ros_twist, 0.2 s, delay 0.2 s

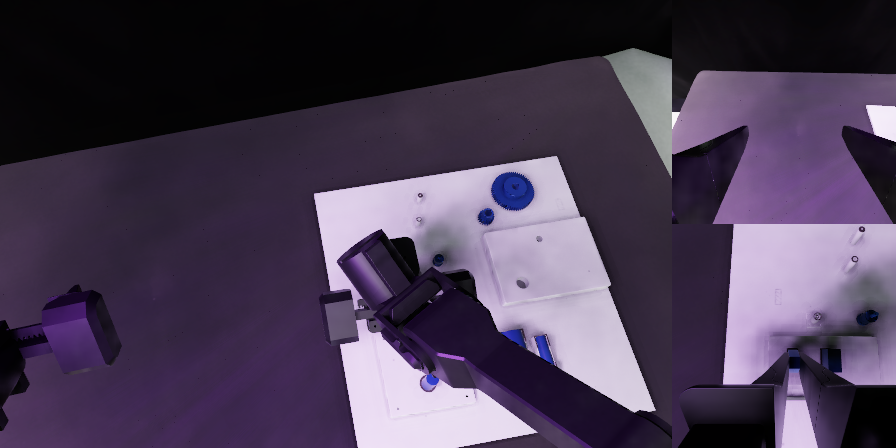R 351 -113 40, 45 -2 -89, -4 -100 0, 7. L 352 245 267, 74 -2 -68, 0 -100 3, 86. Camera 157 -4 754, 40 -8 -91, -21 -98 -1

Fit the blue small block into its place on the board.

right_twist: {linear: {x: 0.001, y: -0.003, z: -0.013}, angular: {x: 0.00, y: 0.00, z: 0.00}}
right_gripper: {position: 0.000}
left_twist: {linear: {x: 0.000, y: 0.000, z: 0.000}, angular: {x: 0.00, y: 0.00, z: 0.00}}
left_gripper: {position: 0.086}
